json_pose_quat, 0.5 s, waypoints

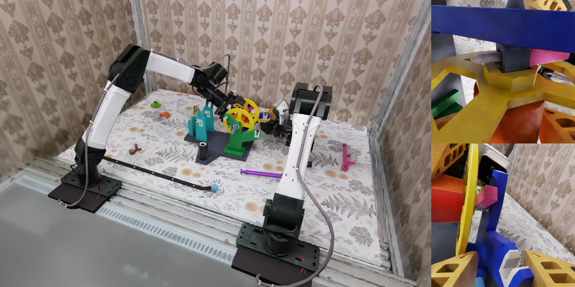R 471 -145 108, 33 94 0, 90 -32 29, 39. L 405 -72 132, -4 -87 -49, 7 -50 87, 51. Camera -405 -304 598, 76 31 -58, 38 -92 0
{"right": {"position": [0.471, -0.145, 0.108], "rotation": [0.320, -0.512, -0.487, -0.631], "gripper": 0.039}, "left": {"position": [0.405, -0.072, 0.132], "rotation": [0.501, 0.864, 0.022, -0.036], "gripper": 0.051}}

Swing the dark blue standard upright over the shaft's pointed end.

{"right": {"position": [0.465, -0.145, 0.103], "rotation": [0.299, -0.480, -0.504, -0.653]}, "left": {"position": [0.405, -0.072, 0.129], "rotation": [0.499, 0.865, 0.026, -0.037], "gripper": 0.041}}
